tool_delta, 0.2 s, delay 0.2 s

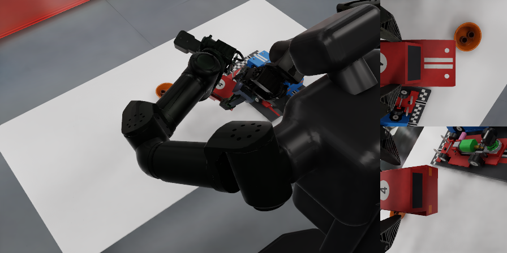R 104 1046 982, -37 72 59, -52 36 -78, 80. L 58 1037 1008, -3 90 44, 52 -36 78, 64. Camera 1170, -1 78 62, 100 1 0

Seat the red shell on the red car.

R501501504500500500501 L500500500500500500488
